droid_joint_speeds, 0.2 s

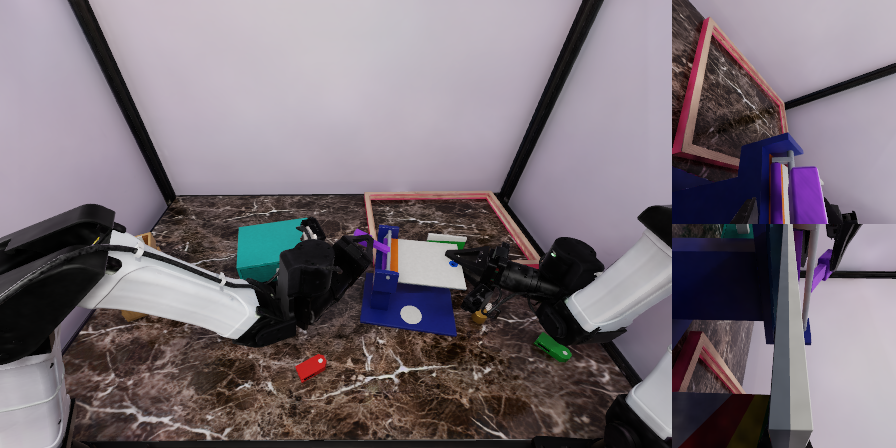R joints 9 103 18 83 -56 -92, 317 -230 146, 49 87 -2, 0 2 100, 5. L joints -64 114 61 45 -30 -71, 315 -48 180, 82 -55 -13, -11 -38 92, 33. Camera -89 1 581, 76 1 -65, 0 -100 -1

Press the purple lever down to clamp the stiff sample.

[0.00, 0.01, 0.00, 0.02, 0.00, 0.00, 1.00, 0.01, 0.23, -0.07, 0.56, 0.05, -0.29, 0.63]
